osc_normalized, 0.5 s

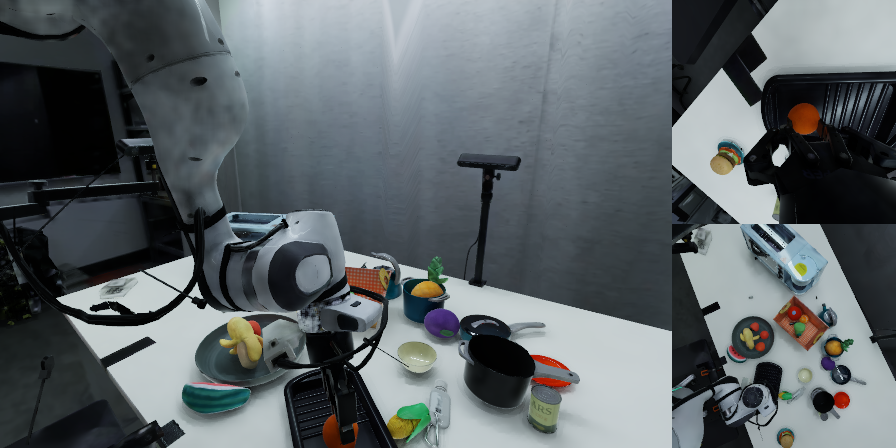R 419 -131 48, -9 -22 -97, 53 81 -24, 46. Camera 110 -418 499, 71 65 -27, 66 -75 -5

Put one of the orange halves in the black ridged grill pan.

[-0.007, -0.016, -0.069, 0.000, 0.000, 0.000, 0.87]
